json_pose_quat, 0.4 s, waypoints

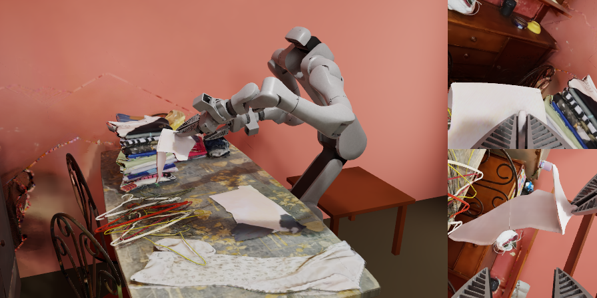R 452 41 339, 97 19 -14, 5 39 92, 68. L 609 194 396, 60 -64 -49, -39 -76 53, 8. Camera 977 1687 888, -32 -88 -34, -94 34 0
{"right": {"position": [0.452, 0.041, 0.339], "rotation": [0.507, 0.361, 0.662, 0.417], "gripper": 0.068}, "left": {"position": [0.609, 0.194, 0.396], "rotation": [0.339, 0.859, -0.076, 0.377], "gripper": 0.008}}

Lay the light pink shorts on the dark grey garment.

{"right": {"position": [0.496, 0.105, 0.348], "rotation": [0.550, 0.246, 0.714, 0.358], "gripper": 0.067}, "left": {"position": [0.611, 0.133, 0.405], "rotation": [0.385, 0.839, -0.100, 0.370], "gripper": 0.000}}
